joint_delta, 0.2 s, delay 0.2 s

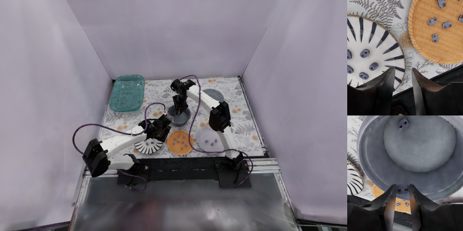R joints 37 132 126 -72 -9 25, 344 13 107, 6 24 -97, 24 -95 -22, 20. L joints -51 70 49 -45 -8 -19, 166 119 97, 35 -21 -91, -50 -87 1, 26. Camera -179 38 941, 51 1 -86, -2 -100 -2

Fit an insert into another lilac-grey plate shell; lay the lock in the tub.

R543482358656639451480 L540550512446535432499
